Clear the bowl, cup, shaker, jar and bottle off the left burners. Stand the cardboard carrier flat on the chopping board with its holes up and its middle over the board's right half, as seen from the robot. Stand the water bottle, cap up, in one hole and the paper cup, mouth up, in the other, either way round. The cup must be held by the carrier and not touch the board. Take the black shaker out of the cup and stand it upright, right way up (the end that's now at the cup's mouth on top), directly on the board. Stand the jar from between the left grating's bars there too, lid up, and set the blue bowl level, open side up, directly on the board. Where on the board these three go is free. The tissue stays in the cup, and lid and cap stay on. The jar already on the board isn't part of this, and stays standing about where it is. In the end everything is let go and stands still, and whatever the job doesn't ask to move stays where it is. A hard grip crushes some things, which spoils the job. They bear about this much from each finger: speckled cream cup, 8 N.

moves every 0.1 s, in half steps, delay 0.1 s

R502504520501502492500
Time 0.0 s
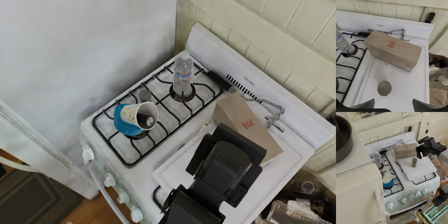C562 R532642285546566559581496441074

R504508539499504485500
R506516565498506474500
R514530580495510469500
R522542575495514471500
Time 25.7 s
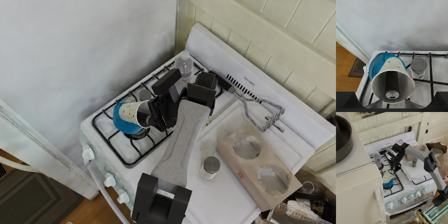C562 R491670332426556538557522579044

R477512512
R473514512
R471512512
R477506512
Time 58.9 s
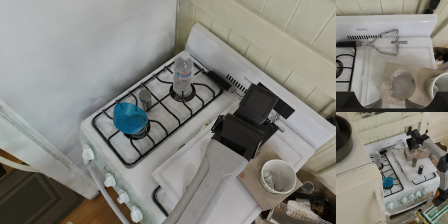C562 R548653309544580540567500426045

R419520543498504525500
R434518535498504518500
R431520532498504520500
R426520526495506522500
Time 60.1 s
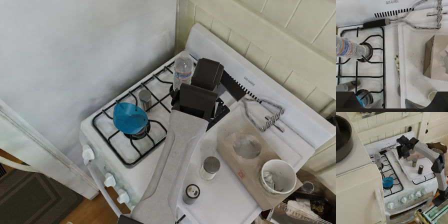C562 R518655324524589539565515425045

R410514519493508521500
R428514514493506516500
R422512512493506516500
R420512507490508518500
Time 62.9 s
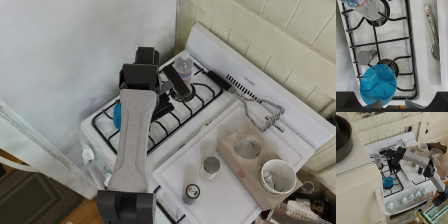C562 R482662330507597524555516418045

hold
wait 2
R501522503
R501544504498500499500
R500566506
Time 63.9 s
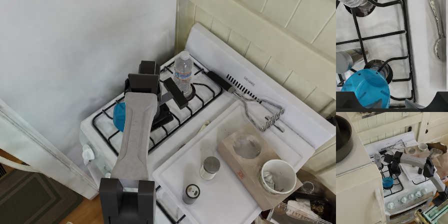C562 R482678329506599515555510417045

R497510516513500498500
R498496514513500498500
R500492513513500498500
R499492510513500498500
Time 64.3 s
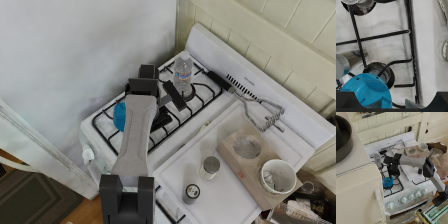C562 R481682330506599516554510417045

R498494508511500497500
R498492506511500497500
R497488510513500498500
R499486508513500498500
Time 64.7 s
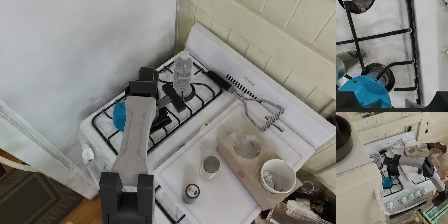C562 R481686330506599515554510417045

R500480506513500498500
R500472506513500498500
R500468506513500498500
R500468506511500497500
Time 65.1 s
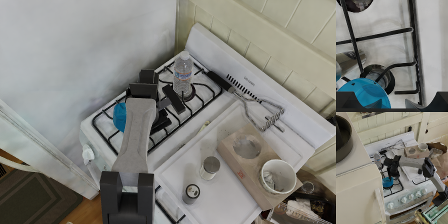C562 R481687330506599516554510417045

R500470506511500497500
R501474504509500497500
R501484503507500498500
hold
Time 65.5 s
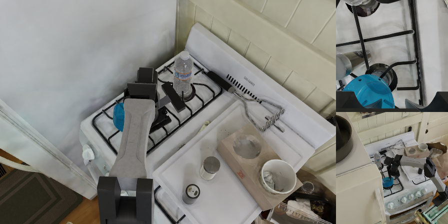C562 R481682331507597522555515417045

R503508499
R503510499
R503508499
R501508498
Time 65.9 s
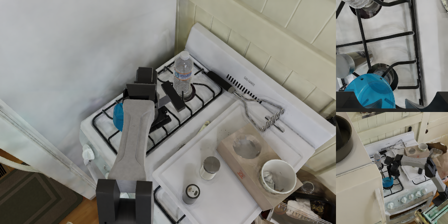C562 R481682331507597522555515417045

R501508498
R501506498
R501506498
R501506498
R501506498
R501506498
R501506498
R501506498
R501506498
R500506500
R500506500
R500506500
R500504500
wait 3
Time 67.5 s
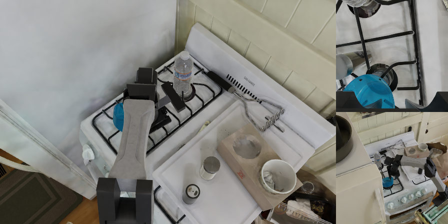C562 R481683331507597521555514417045

hold
R500498500500500500460
R500498500500500500460
R500498500500500500469
R500498500500500500491
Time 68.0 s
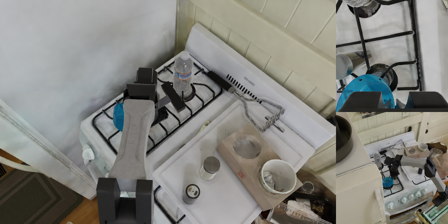C562 R481683331507597521554514417003

hold
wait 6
R504478501504496495497
R505458504509492492497
R509434505514486488497
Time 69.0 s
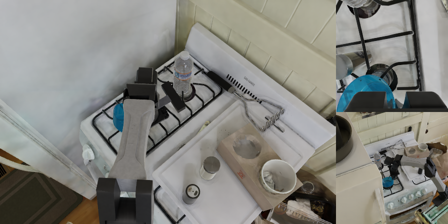C562 R481682331508597521555513417003

R510416508522482484497
R529396488530478480497
R546378469535476478497
R568370446540474475497
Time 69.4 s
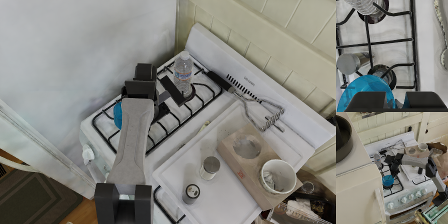C562 R483674329512595527563514424003

R586376438542474474497
R590400443540478475497
R582422455535478478497
R566436465530478478497
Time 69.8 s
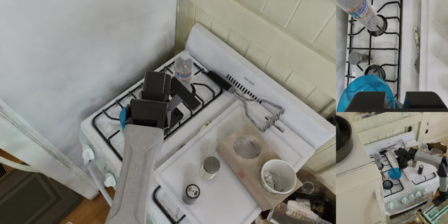C562 R496658316519588543571518432003

R539456483524480485497
R539456477523482488497
R543454470523482488497
R554450457525482489497
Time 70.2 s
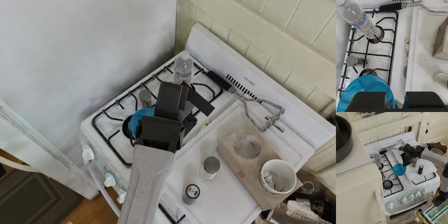C562 R504655311520585549577517438003

R561450448525484489497
R559454448525482489497
R557462449523482488497
R554472450518482491497
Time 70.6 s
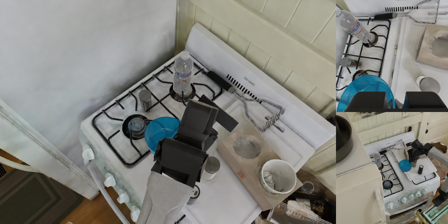C562 R516650301522581555578518441003

R554478450518482491497
R554480450517484493497
R531484468515484492497
R531480468515484492497
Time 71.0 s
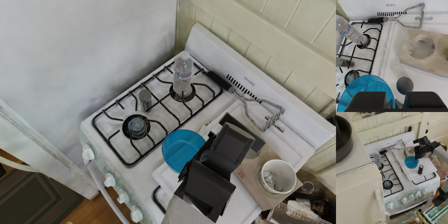C562 R527650291523579557579519442003

R533480464515484492497
R545482452515484492497
R534482461513488492497
R528484461511486491497
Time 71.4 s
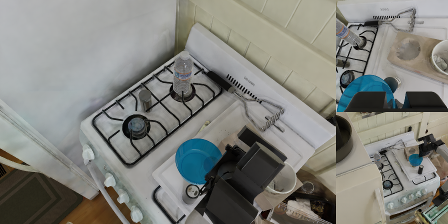C562 R536649284523577560580520444003

R528486459511484493497
R538486447513484494497
R552496439511488493497
R550504445511486493497
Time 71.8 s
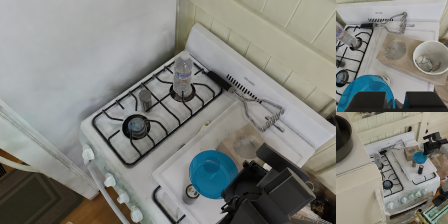C562 R544648275523575562582520446003

R547510454511482493497
R536534468508484494497
R526554477508484494497
R518568485508486494497
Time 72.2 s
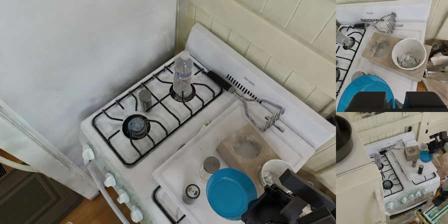C562 R551654267522574564583520448003

R514548496508488494497
R518540502509492490497
R521532507511494487497
R516536507510494489497
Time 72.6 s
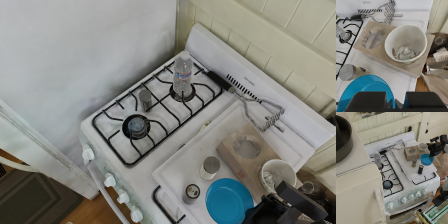C562 R552663265518574565584522451003

R513530504509496490497
R515516507510496489497
R514514509508496490497
R512514508508496490497
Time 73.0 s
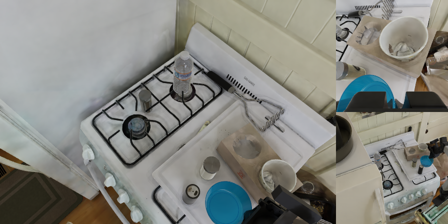C562 R552668264519574565585522451003

R508514509507496492497
R506518508506496494497
R506516508506496494497
R506516508506496494497
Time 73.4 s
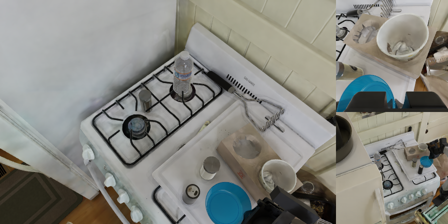C562 R553671265519573565585521451003

R504512508506496494497
R504508508506496494497
R504502508506496494497
R504500508506496494497
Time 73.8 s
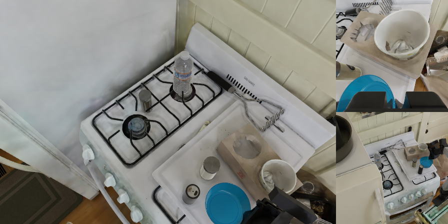C562 R553673265519573565585521452003

R502500507508498494497
R502500507508498496497
R501498504506498496497
R503492503504498495497
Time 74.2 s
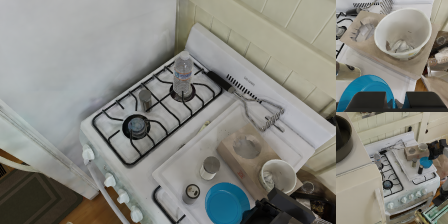C562 R553674265519572567585521453003

R504492501
R500494500
R499496497
R499496497
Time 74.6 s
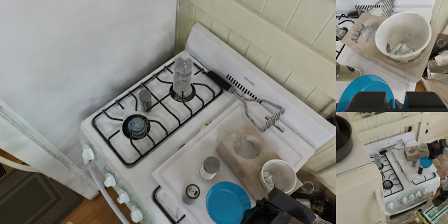C562 R553673266520571568586520453003

R499494497
R498494499
R498496499
hold
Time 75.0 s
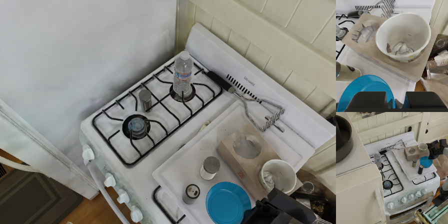C562 R553673265521571568586520453003

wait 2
R498508499501498503497
R497514501503496505497
R497520501504496506497
R497520501504496506497
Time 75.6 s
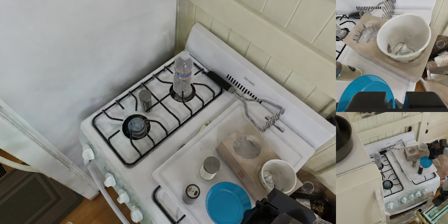C562 R553673265520570569587520455003

R499526502503496505497
R503526503
R505530504
R505530504
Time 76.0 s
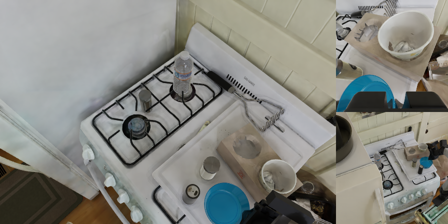C562 R553674265518569570587521456003

R505532504
R505534504
R506534502
R506532502
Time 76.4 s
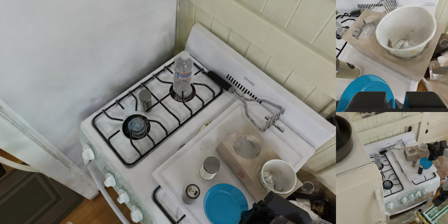C562 R552677265518569570587521456003

R506532502
R506534502
R500500500500500500497
hold
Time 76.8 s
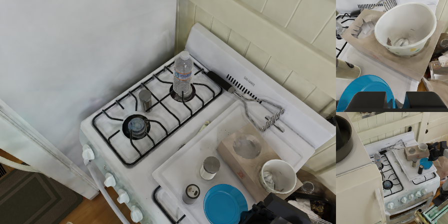C562 R552677265518568571587522456003

hold
hold
R500502500498500499540
R501502498500500500540
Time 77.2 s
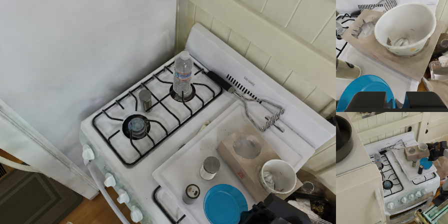C562 R552677265518568571587522456010

R503502499498500499540
R501502498498500499532
R500502500500500500514
R501502498500502500506
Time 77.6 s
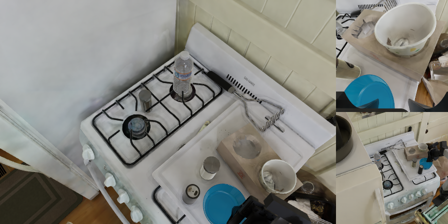C562 R552677265518568571587522457065

R501500498
hold
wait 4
R498482493
R496466486
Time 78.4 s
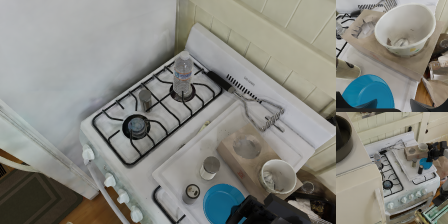C562 R552677265518568571587522456064

R491442482
R492422480
R475420506501494496500
R452432531499490496500
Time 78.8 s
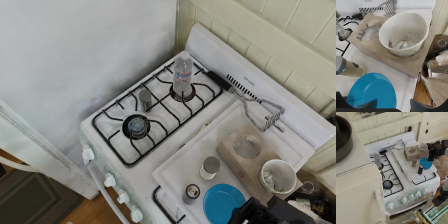C562 R552668263521568571587521455064

R440452541498490499500
R434462554497490501500
R440466554497494501500
R444466555498496499500
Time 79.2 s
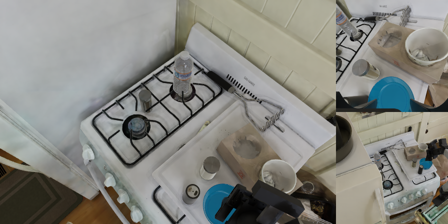C562 R541661271517567572591518462064

R462474538
R466472539498502499500
R464470545499502497500
R454462557499498496500
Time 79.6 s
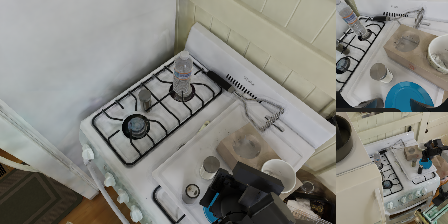C562 R533659277515569571592517465064

R468462546
R472458546504500493500
R469460551502502492500
R458458564502498492500
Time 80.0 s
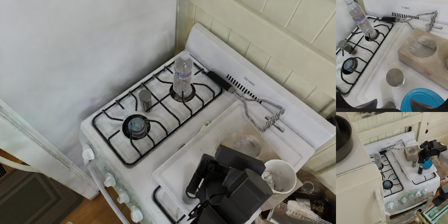C562 R526656284513570570594515468064

R470460553504498493500
R474466553504502493500
R473478556502502494500
R458480570502498494500
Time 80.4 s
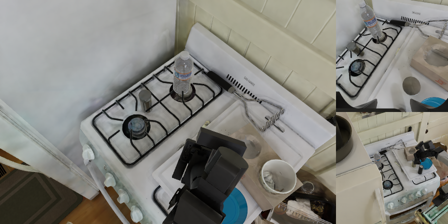C562 R518652292513569571595511471064

R472482560
R477492564502500494500
R474500567502500494500
R461504580502498494500
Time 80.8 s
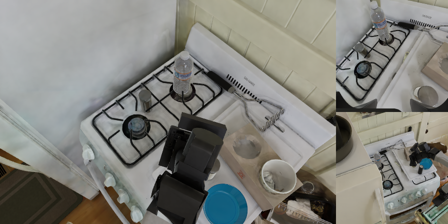C562 R511651300512569571596509475064

R470500566
R476502568504500495500
R474506572504500493500
R466512584504498493500
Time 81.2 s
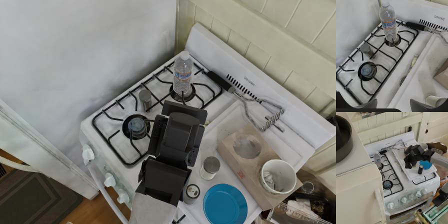C562 R504654308512570571597506478064

R469510570506496496500
R473514569506498496500
R472512573506498494500
R464520585506496494500
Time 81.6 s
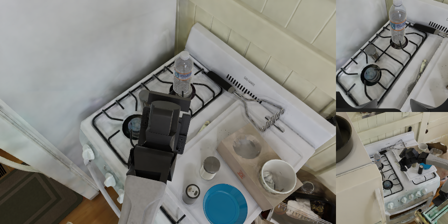C562 R498658316510570571598504482064

R468516572506496496500
R468516572505496497500
R469514576506498496500
R461516588506496494500
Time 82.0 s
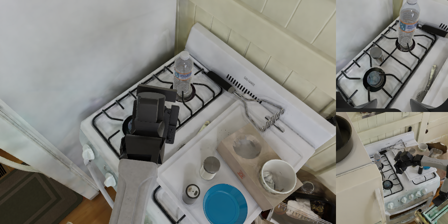C562 R492662324510570571599501485064

R462516570506496496500
R464520566505496497500
R471518564505498497500
R471516570505498497500
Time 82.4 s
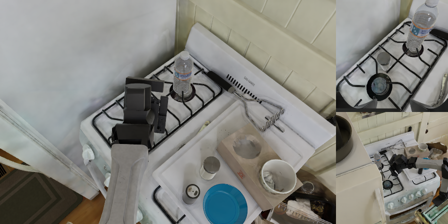C562 R486666332509570571599499489064

R467518567505496497500
R472514552
R483514545
R491512541
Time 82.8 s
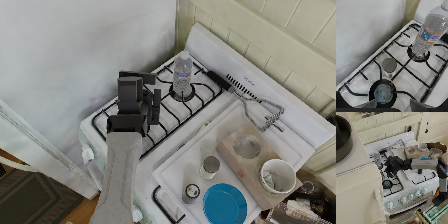C562 R482669338508569571600498491064

R493514542
R491514539503498499500
R489516539
R490514537
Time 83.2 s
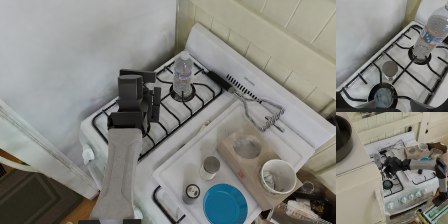C562 R482671341509569572599497490064

R490514537
R489512532
R491510529
R490508524
